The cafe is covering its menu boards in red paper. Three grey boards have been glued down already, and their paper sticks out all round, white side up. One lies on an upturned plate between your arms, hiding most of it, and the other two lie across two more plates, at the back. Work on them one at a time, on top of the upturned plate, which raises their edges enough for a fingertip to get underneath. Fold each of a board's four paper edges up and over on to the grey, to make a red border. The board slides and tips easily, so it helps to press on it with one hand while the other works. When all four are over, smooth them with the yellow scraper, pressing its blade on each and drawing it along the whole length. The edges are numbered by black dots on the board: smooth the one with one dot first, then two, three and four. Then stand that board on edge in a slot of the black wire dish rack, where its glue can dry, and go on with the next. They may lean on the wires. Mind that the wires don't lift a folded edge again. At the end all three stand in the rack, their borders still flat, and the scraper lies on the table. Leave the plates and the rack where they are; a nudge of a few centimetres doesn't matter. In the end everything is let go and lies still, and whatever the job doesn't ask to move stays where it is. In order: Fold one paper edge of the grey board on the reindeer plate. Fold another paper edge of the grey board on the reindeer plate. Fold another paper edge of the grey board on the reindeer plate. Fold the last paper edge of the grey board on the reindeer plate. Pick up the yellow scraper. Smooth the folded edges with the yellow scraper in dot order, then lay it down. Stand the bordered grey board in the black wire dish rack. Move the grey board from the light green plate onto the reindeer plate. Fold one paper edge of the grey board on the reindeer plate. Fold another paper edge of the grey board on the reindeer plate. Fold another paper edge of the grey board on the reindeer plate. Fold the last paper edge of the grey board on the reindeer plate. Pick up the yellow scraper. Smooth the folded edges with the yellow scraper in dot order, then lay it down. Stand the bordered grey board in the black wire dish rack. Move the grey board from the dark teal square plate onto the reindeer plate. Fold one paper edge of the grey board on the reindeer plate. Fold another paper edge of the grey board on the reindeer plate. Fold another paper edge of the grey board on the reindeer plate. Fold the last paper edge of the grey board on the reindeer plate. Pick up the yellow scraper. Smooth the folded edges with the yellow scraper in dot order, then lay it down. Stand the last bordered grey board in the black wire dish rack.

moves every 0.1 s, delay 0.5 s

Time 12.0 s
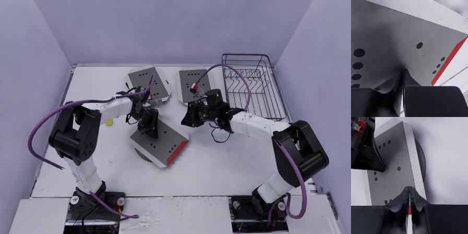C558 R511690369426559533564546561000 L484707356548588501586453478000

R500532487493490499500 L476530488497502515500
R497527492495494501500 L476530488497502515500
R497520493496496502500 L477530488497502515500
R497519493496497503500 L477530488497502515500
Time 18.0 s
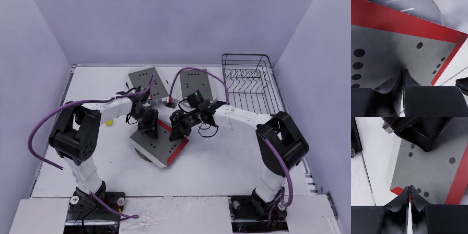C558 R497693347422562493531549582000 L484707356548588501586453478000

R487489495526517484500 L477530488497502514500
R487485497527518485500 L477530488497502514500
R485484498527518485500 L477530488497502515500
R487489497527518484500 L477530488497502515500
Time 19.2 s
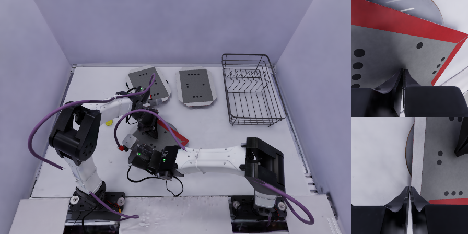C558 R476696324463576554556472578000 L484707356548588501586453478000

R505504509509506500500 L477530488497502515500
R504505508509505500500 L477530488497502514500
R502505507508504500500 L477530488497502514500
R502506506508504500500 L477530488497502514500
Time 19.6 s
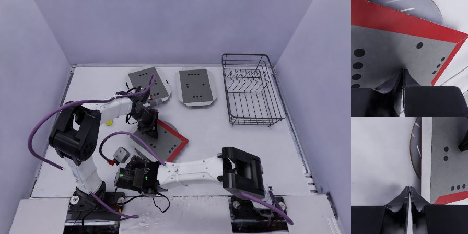C558 R476702322474572564557458570000 L484707356548588501586453478000

R504506506508504500500 L477530488497502515500
R504505507508504500500 L477530488497502514500
R504504507508504500500 L477530488497502515500
R503503507508504500500 L477530488497502515500
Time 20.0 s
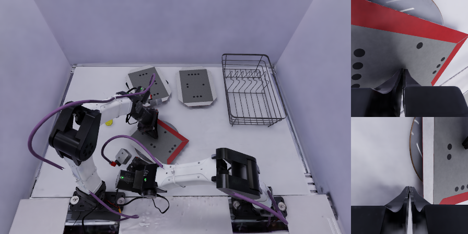C558 R476706323475571566558457569000 L484707356548588501586453478000

R503502506508504500500 L477530488497502514500
R504500506508504500500 L476530488497502514500
R505497506508504500500 L477530488497502515500
R505495507508504500500 L477530488497502515500
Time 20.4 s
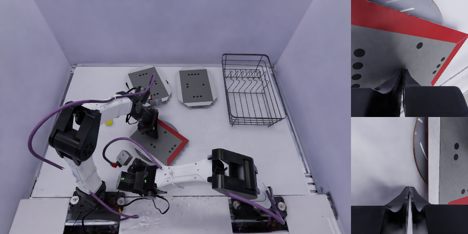C558 R476709323476571566558457569000 L484707356548588501586453478000

R505494507508504500500 L477530488497502514500
R505494507508504499500 L477530488497502514500
R505494506508503499500 L477530488497502514500
R505494506507503499500 L477530488497502515500
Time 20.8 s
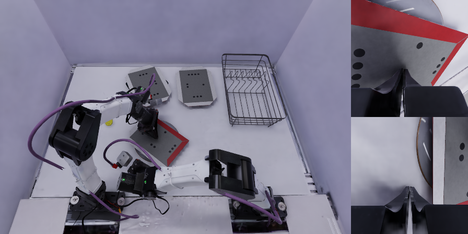C558 R476711323475571566559457569000 L484707356548588501586453478000

R504496505506503499500 L477530488497502515500
R502496503504502499500 L477530488497502515500
R501498501 L477530488497502514500
L477530488497502514500
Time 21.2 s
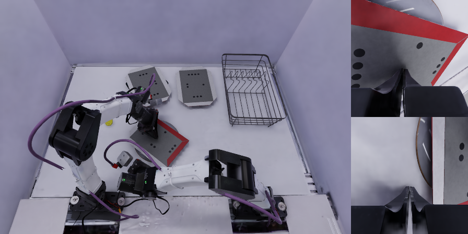C558 R476711323476570567560456567000 L484707356548588501586453478000

L477530488497502514500
L477530488497502515500
L477530488497502515500
L477530488497502514500
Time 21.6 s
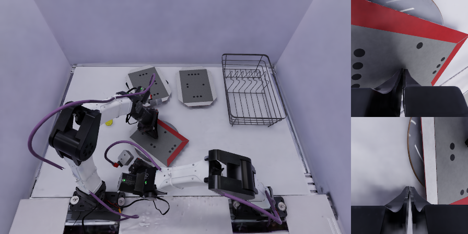C558 R477710325478567571561453564000 L484707356548588501586453478000

R499499500 L477530488497502514500
R498498500 L477530488497502515500
R497498500 L477530488497502514500
R497498500 L477530488497502514500
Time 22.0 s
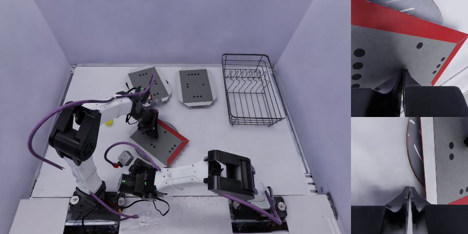C558 R477710325478566572561452563000 L484707356548588501586453478000

R498498500 L477530488497502515500
L477530488497502515500
L477530488497502515500
L477530488497502514500
R505502502499500499500 L477530488497502514500
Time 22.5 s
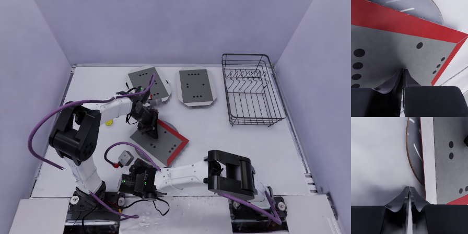C558 R477710325479567571561452563000 L484707356548588501586453478000

R510503505499501497500 L477530488497502515500
R513502509500502495500 L477530488497502515500
R516501510501503494500 L477530488497502515500
R513493513508504496500 L477530488497502514500
R508484514515505498500 L477530488497502514500
R505477514520505501500 L477530488497502514500
R502474513522506502500 L477530488497502514500
R504476512519505501500 L477530488497502515500
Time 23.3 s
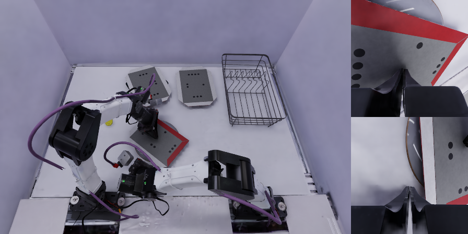C558 R478710325480567571560451563000 L484707356548588501586453478000

R509479515517506499500 L477530488497502515500
R514484518513507497500 L477530488497502515500
R517488518511507496500 L477530488497502514500
R520492519507506494500 L477530488497502515500
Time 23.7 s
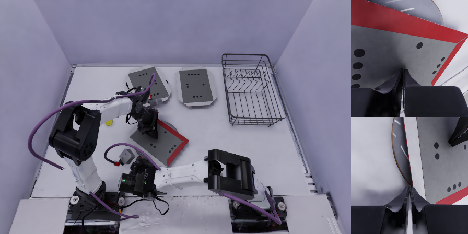C558 R479706328483559579562444555000 L484707356548588501586453478000

R524497521504507492500 L477530488497502515500
R526503520499506491500 L477530488497502515500
R526508518495505491500 L477530488497502515500
R522516511488503492500 L477530488497502515500
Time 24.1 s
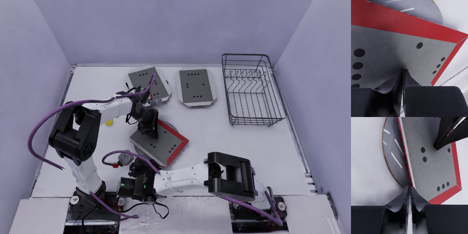C558 R480703329485550585563438547000 L484707356548588501586453478000

R518523504483501494500 L477530488497502514500
R513512502491501495500 L477530488497502514500
R508499501501501497500 L476530488497502515500
R507491501508501497500 L476530488496502515500
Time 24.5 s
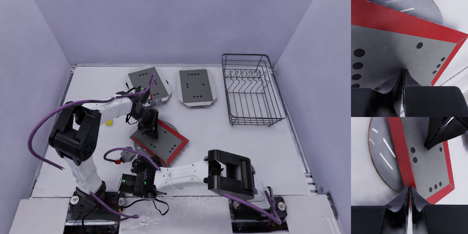C558 R484703334491550586562435544000 L484707356548588501586453478000

R504484503514502498500 L476530488496502515500
R505471506513502498500 L488515494498501507500
R504460506510501498500 L500500500500500500500
R503462510503498497500 L499488500
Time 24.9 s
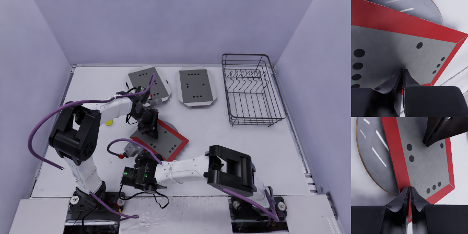C558 R486705335493556583561437548000 L484707356548588502586453478000

R501464513499496496500 L499479500
R501469514496495496500 L498472500
R501476514494495496500 L499467501
R503483511495496497500 L500470501
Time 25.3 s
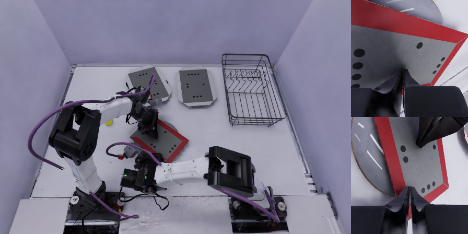C558 R486702336495550587560432542000 L484707357548588502586453478000

R502487509494495496500 L498472502502501498500
R501488508494495497500 L496476502502502498500
R500487509493495498500 L496477503502503497500
R500486510494496499500 L496476504503503497500
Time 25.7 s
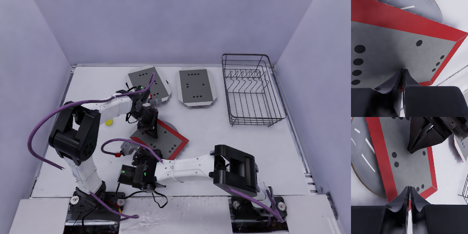C558 R485695338494551586556431545000 L483704357547588500586454479000

R500486509494496499500 L496476505503503496500
R499486508494496499500 L497476505503504495500
R499487508494496499500 L498475505503504495500
R500488507495496500500 L499477503503504495500
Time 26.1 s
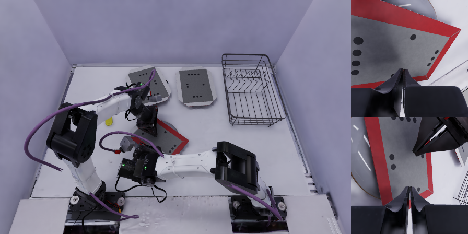C558 R485695340493556583551430551000 L483700356547589500586455478000

R501489505497497500500 L501480501502503495500
R502490503 L502482499502502495500
R501489503 L502483500502502495500
R501489503 L502483500502502495500
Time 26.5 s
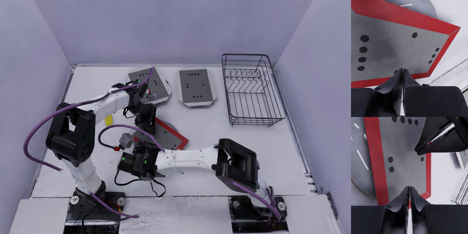C558 R485694342492560580547432556000 L481698358547588500586455476000

R501489503 L502483500502501496500
R501489503 L502485501502501496500
R501490502 L503489501501501497500
R501494501 L502495500
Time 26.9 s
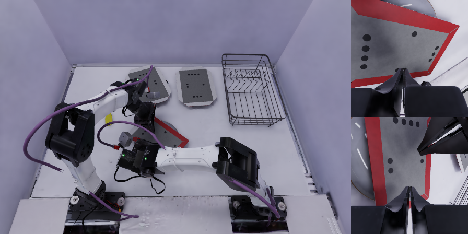C558 R484694343492562578545432558000 L481697358547588500585455475000

hold
R500503500 L500503499
R500504500 L500503500
R500504500 L500503500
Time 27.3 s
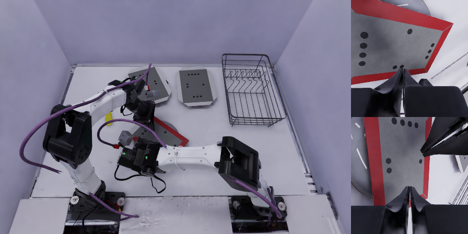C558 R485692343491562578546433559000 L481693359550586502583452473000

R500503500 L500503501
R500503500 L500503501
R500503500 L499503501
R500503500 L500503500
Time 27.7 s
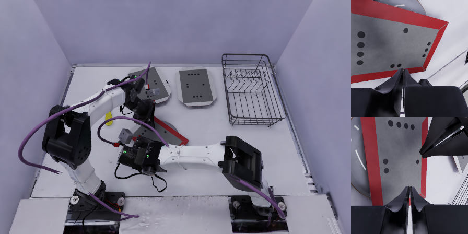C558 R485691343490562578546434559000 L482692358551586501583451473000

R500503500 L500503501
R500503500 L500503501
R500503500 L500503500
R500503500 L500502500
R500503500
R500503500
R500503500
R500502500
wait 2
R498499508495497497500 L490500510503505496500
R497499515489493494500 L480499519505511491500
R495498522484489491500 L471499527507516487500
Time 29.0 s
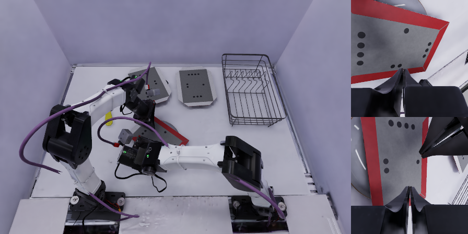C558 R485691343490562578546433559000 L482693358551586501583451473000

R496499524482487489500 L468498528508520484500
R496501520480485487500 L471497523509524483500
R496504515479483486500 L473496520509526481500
R498512508481484487500 L475496517509526481500
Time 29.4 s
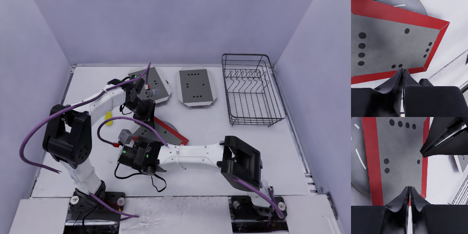C558 R484691345490565576544434562000 L479693361552585501581450470000

R501518503483487489500 L476496515508526480500
R503527497488490492500 L482504508506522483500
R501532495492493495500 L489510502504518486500
R499529495495496497500 L497520493501512489500
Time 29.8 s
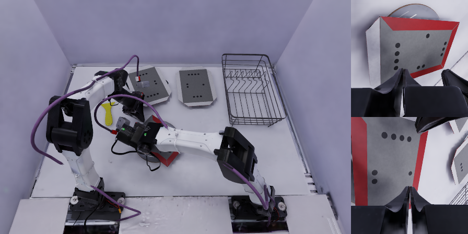C558 R482689354490575566534441573000 L468694371561579500572445457000

R499528496496497497500 L503526491500508492500
R497526498497498498500 L505531492499504494500
R498525498497498497500 L505537493499502495500
R498523498497499498500 L504528494499501496500
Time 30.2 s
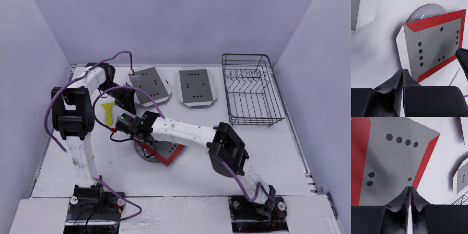C558 R482695357492584554520449583000 L458697381571570493552442437000

R499523498497499497500 L504517495499500496500
R500524494495499498500 L504504496500500496500
R502525490493499498500 L504500495499500496500
R503526486491500498500 L504499493498500496500
